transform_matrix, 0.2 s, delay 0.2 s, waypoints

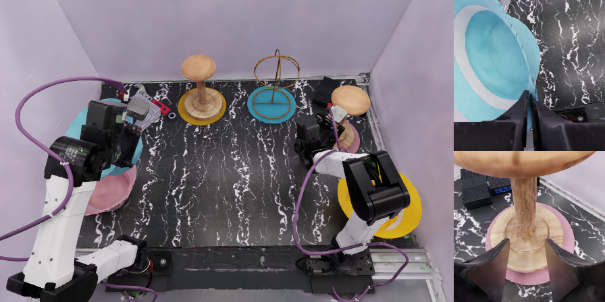R 418 -325 115, 67 -71 -20, -73 -69 0, 45. L 216 285 316, 65 4 -76, -27 -92 -28, 1. Camera -156 16 958, 50 2 -86, 0 -100 -2
right matrix: 0.137 -0.728 0.671 0.418 -0.151 -0.685 -0.712 -0.325 0.979 -0.004 -0.204 0.115; gripper: 0.045
left matrix: 0.714 -0.267 0.647 0.216 -0.384 -0.923 0.042 0.285 0.586 -0.278 -0.761 0.316; gripper: 0.001

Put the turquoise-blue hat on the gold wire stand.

right matrix: 0.141 -0.727 0.672 0.418 -0.152 -0.687 -0.711 -0.325 0.978 -0.002 -0.207 0.114
left matrix: 0.651 -0.271 0.709 0.254 -0.202 -0.962 -0.183 0.230 0.732 -0.024 -0.681 0.341; gripper: 0.000
